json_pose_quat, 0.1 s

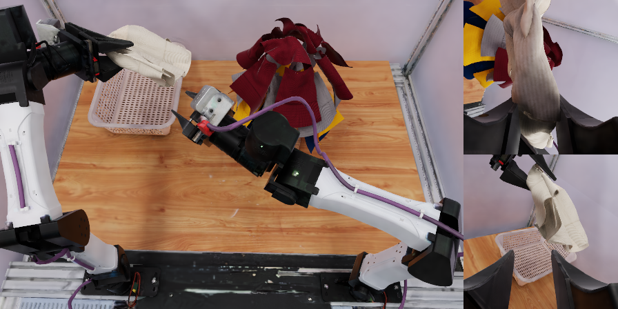R 243 107 441, 56 81 19, 73 -59 36, 40. L 351 229 466, 72 -60 -35, 33 -15 93, 31. Camera -161 -6 962, 50 3 -87, 3 -100 -2
{"right": {"position": [0.243, 0.107, 0.441], "rotation": [0.227, -0.498, -0.394, -0.738], "gripper": 0.040}, "left": {"position": [0.351, 0.229, 0.466], "rotation": [0.526, 0.727, 0.384, 0.219], "gripper": 0.031}}

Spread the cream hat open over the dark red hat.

{"right": {"position": [0.246, 0.108, 0.446], "rotation": [0.232, -0.498, -0.400, -0.734]}, "left": {"position": [0.353, 0.230, 0.464], "rotation": [0.525, 0.727, 0.387, 0.216], "gripper": 0.020}}
